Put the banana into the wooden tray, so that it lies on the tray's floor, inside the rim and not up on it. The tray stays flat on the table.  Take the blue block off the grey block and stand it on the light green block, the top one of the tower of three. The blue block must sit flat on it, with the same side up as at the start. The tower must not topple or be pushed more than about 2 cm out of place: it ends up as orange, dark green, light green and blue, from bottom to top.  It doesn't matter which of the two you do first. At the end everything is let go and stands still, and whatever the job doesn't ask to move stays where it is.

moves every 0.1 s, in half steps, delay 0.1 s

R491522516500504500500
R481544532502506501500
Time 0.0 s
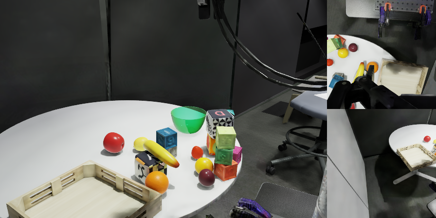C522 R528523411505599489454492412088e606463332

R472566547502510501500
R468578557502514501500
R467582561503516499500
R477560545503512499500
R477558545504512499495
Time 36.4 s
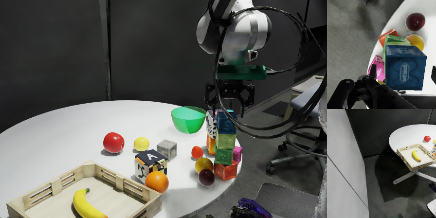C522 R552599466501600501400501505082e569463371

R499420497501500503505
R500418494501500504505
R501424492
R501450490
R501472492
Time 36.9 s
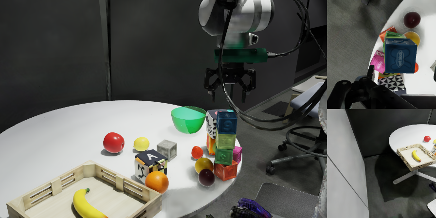C522 R552587467501600501400501505087e574461366

R501490492
R500498494
R500500494
R500500494
R500500494
R500500494
R500500494
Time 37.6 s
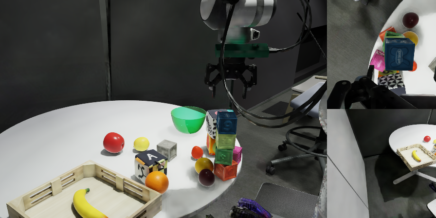C522 R552585466500600501400500505088e576460365

R498500493
R499498496
hold
hold
hold
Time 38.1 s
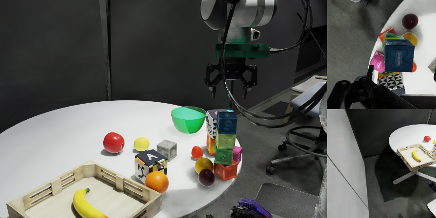C522 R552585465500600501400500505088e576460364

hold
hold
hold
hold
hold
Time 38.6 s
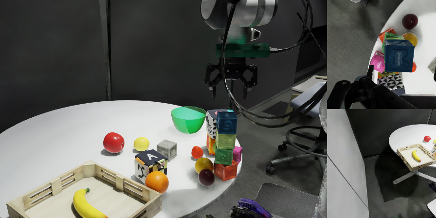C522 R552585465500600501400500505088e576460364

hold
hold
hold
hold
hold
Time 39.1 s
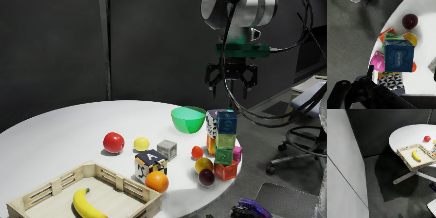C522 R552585465500600501400500505088e576460364

hold
hold
hold
hold
hold
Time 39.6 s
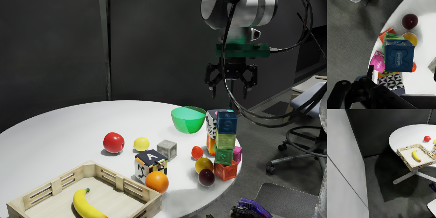C522 R552585465500600501400500505088e576460364

done
